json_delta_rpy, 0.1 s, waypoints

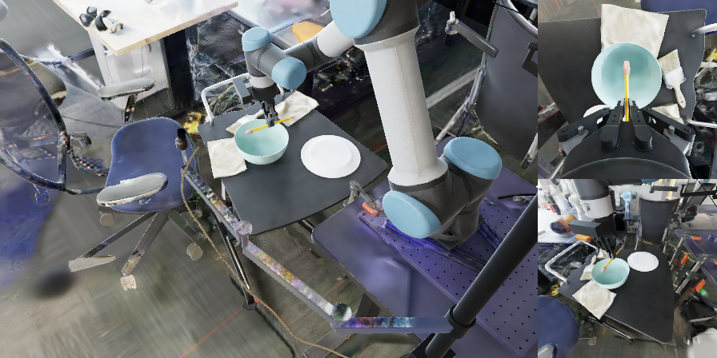R 567 90 129, -6 -11 -99, 94 -33 -2, 7. Camera -234 740 1036, 51 -41 -75, -63 -78 0

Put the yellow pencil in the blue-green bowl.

{"arm": {"position": {"x": -0.3, "y": 2.1, "z": -59.2}, "rotation": {"roll": -19.1, "pitch": 6.0, "yaw": -0.6}, "grip": 0.00}}
